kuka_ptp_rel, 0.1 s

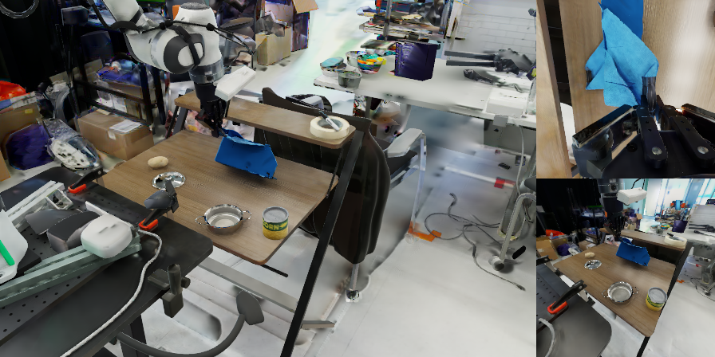R joints -8 27 4 -121 0 157 -103, 609 -48 168, 14 1 -99, -98 -13 -14, 8. Camera -174 -803 705, 68 50 -54, 59 -81 0

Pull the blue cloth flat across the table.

PTP_REL {A1 -0.38, A2 1.77, A3 0.55, A4 0.97, A5 -0.21, A6 2.45, A7 -0.07}
GRIP(0.0)
